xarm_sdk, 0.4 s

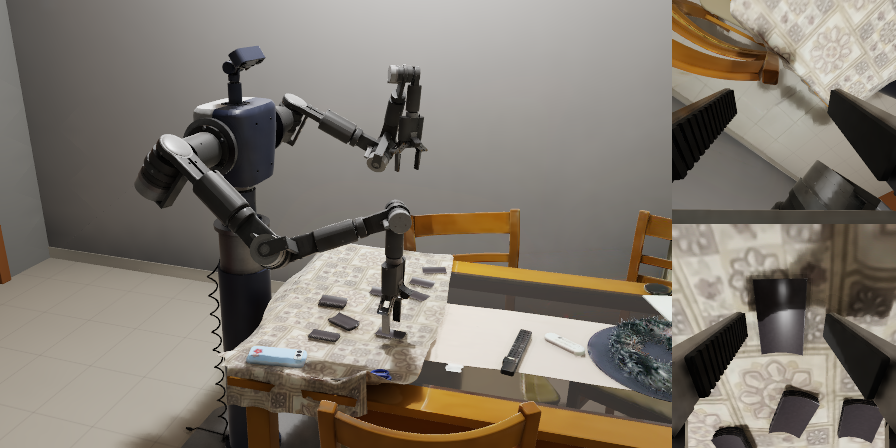R 583 -237 35, 0 1 -100, -14 -99 0, 64. L 462 382 309, -5 -1 -100, -67 -74 4, 75. Camera 950 -1673 869, -32 88 -34, 94 35 0
right.set_servo_cartesian([583.5, -237.3, 34.6, -179.7, 0.3, -8.1])
right.set_gripper_position(727)
left.set_servo_cartesian([461.8, 381.9, 308.7, 177.5, 1.7, -42.3])
left.set_gripper_position(850)

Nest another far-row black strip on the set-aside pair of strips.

right.set_servo_cartesian([580.1, -232.9, 20.6, -179.6, -0.3, -7.6])
right.set_gripper_position(743)
left.set_servo_cartesian([461.6, 382.1, 308.7, 177.5, 1.7, -42.3])
